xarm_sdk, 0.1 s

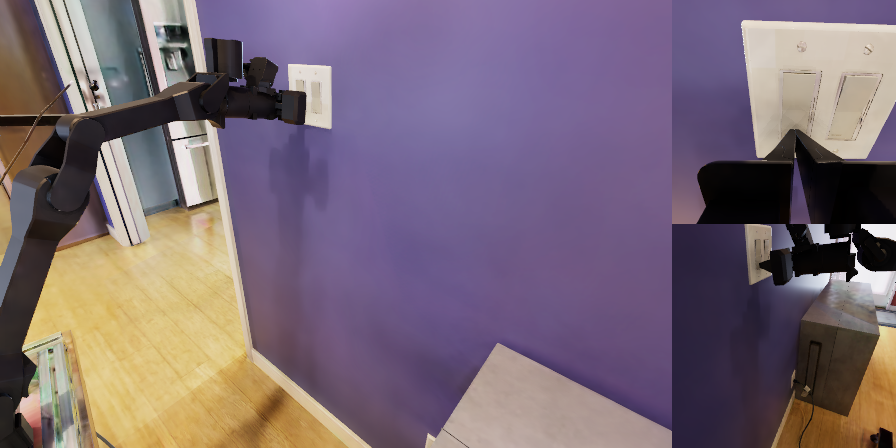R 620 176 383, 98 16 -15, 16 -99 0, 0. Camera 181 -485 496, 57 68 -46, 76 -64 -1
arm.set_servo_cartesian([619.8, 176.1, 383.2, 179.2, -81.2, 10.1])
arm.set_gripper_position(0)

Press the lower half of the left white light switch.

arm.set_servo_cartesian([608.6, 174.3, 382.3, 180.9, -81.5, 8.3])
